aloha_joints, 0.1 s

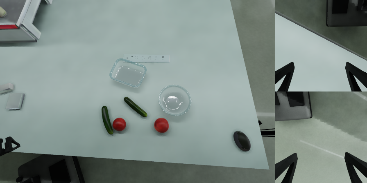R joints -54 74 -71 -140 -2 58 -58, 357 -189 97, -1 2 -100, 100 -7 -1, 81. L joints -56 74 -75 -144 -5 59 -60, 333 170 99, -3 -1 -100, -100 2 3, 89. Torso joints 560. Base. Camera 938 -79 758, 10 32 -94, 89 -45 -6
[-0.976, 1.289, -1.314, -2.518, -0.096, 1.023, -1.039, 0.99, -0.943, 1.293, -1.232, -2.450, -0.027, 1.017, -1.007, 0.90, 0.560, 0.000, 0.000, 0.000]

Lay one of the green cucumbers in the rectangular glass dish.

[-1.134, 1.299, -1.365, -2.519, 0.017, 1.017, -1.035, 0.99, -0.963, 1.326, -1.172, -2.392, 0.137, 1.073, -0.950, 0.78, 0.560, 0.000, 0.000, 0.000]
